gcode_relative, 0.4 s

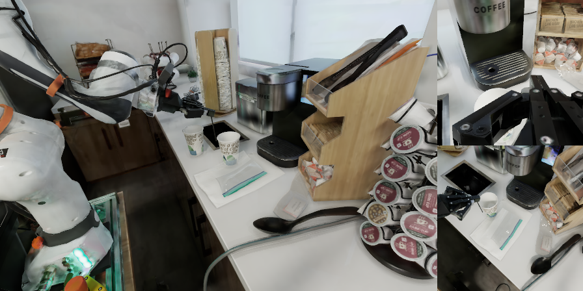R 458 58 237, 87 -28 -40, -32 -95 -3, 3. Camera 225 -552 477, 33 81 -49, 90 -42 -9

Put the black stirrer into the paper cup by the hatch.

G91 G1 X-6.3 Y55.7 Z0.7 A0.1 B0.1 C-0.3 S0.0
